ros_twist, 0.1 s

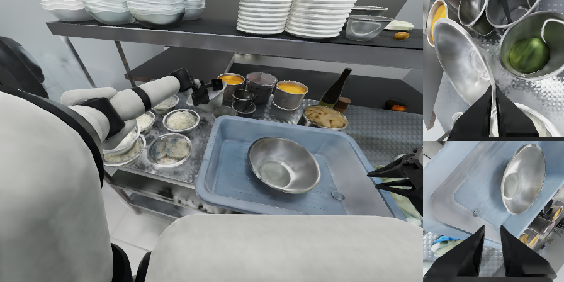R 250 -347 186, 38 30 -87, 71 51 49, 29. L 696 87 124, 49 -34 -80, -87 -21 -45, 6. Base. Camera 64 60 506, 70 0 -72, 1 -100 1

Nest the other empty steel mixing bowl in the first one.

right_twist: {linear: {x: -0.057, y: -0.159, z: 0.124}, angular: {x: -0.11, y: 0.00, z: -0.57}}
right_gripper: {position: 0.069}
left_twist: {linear: {x: -0.146, y: 0.059, z: 0.138}, angular: {x: -0.04, y: -0.14, z: 0.39}}
left_gripper: {position: 0.000}
cmd_vel: {linear: {x: 0.000, y: 0.000}, angular: {z: 0.00}}
